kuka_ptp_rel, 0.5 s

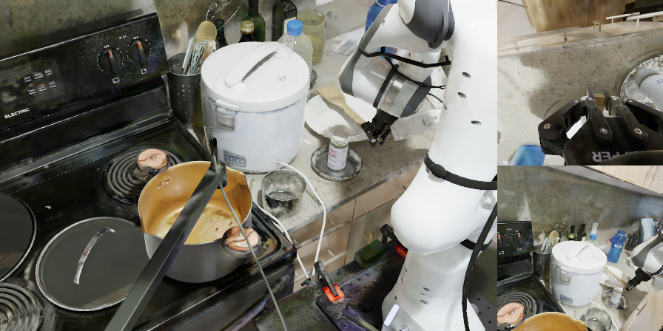R joints 0 6 -27 -152 37 169 -56, 406 -242 12, 24 -4 -97, 15 99 0, 21. Camera -339 619 928, 62 -39 -68, -53 -84 -1

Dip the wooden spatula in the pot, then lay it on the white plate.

PTP_REL {A1 -0.04, A2 -0.10, A3 0.17, A4 -0.13, A5 0.31, A6 0.17, A7 -0.27}
GRIP(39.6)
